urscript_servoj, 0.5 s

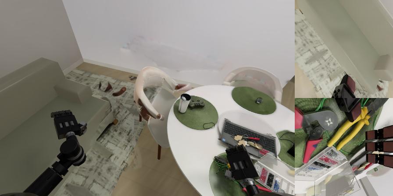R joints 87 -69 -114 -69 -124 33 110, 430 -550 40, 53 32 -78, 65 -74 14, 65, tips -28 91 161, -19 156 182, -23 181 159, -22 200 131. L joints 59 79 128 69 63 -65 111, 607 486 139, 74 -19 -64, -19 -98 8, 122, tips -34 -91 164, 69 -223 214, 66 -250 188, 61 -267 155. Torso joints 54. Base. Camera 109 0 943, 71 0 -71, 0 -100 1
servoj([1.5106, -1.2020, -1.9918, -1.2068, -2.1695, 0.5815, 1.9262]) # right
rq_move(114) # right
set_thumb([-0.028, 0.091, 0.161]) # right
set_index([-0.019, 0.156, 0.182]) # right
set_middle([-0.023, 0.181, 0.159]) # right
set_ring([-0.022, 0.200, 0.131]) # right
servoj([1.0315, 1.3767, 2.2311, 1.2053, 1.0974, -1.1333, 1.9394]) # left
rq_move(0) # left
set_thumb([-0.034, -0.091, 0.164]) # left
set_index([0.069, -0.223, 0.214]) # left
set_middle([0.066, -0.250, 0.188]) # left
set_ring([0.061, -0.267, 0.155]) # left
set_torso([0.054])
set_base([0.000, 0.000, 0.0000])

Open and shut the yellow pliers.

servoj([1.5483, -1.2046, -2.0368, -1.1337, -2.1697, 0.6155, 1.9555]) # right
rq_move(167) # right
set_thumb([-0.027, 0.091, 0.160]) # right
set_index([-0.027, 0.142, 0.170]) # right
set_middle([-0.037, 0.154, 0.137]) # right
set_ring([-0.034, 0.173, 0.110]) # right
set_middle([0.065, -0.250, 0.188]) # left
set_base([0.000, 0.000, -0.0003])
